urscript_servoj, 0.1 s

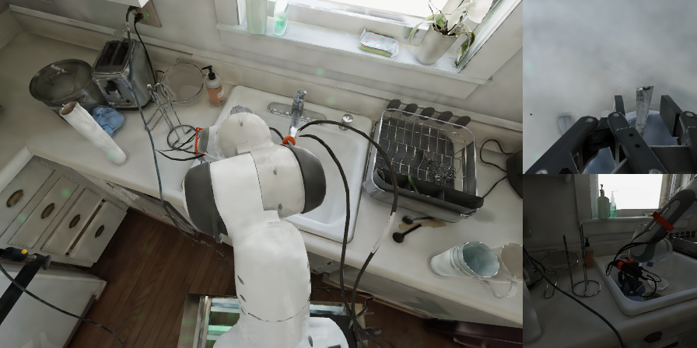R joints 10 36 6 -113 19 158 75, 617 189 -76, 11 21 -97, 97 21 15, 40. Camera 97 35 815, 45 2 -89, 4 -100 0
servoj([0.1742, 0.6324, 0.1002, -1.9783, 0.3232, 2.7551, 1.3131])
rq_move(139)

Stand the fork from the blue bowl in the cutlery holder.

servoj([0.1780, 0.7091, 0.1051, -1.9192, 0.3160, 2.7744, 1.3027])
rq_move(141)
